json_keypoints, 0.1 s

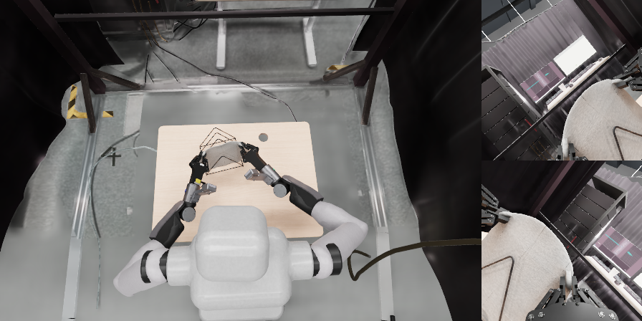R 488 -28 210, 77 63 6, 46 -63 63, 9. L 451 144 209, 96 -26 6, -16 -76 -62, 9. Camera -8 6 1379, 34 -2 -94, -4 -100 1
{"right": {"points": [395.5, -104.4, 202.7, 481.4, -19.3, 201.3, 494.8, -37.5, 219.4]}, "left": {"points": [335.5, 174.2, 201.4, 449.0, 132.5, 199.7, 453.7, 154.6, 217.7]}}

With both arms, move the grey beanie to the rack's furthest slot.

{"right": {"points": [387.6, -106.5, 242.1, 474.8, -23.7, 246.9, 483.8, -36.3, 259.5]}, "left": {"points": [328.2, 174.1, 241.1, 441.9, 134.8, 246.0, 444.8, 150.0, 258.6]}}
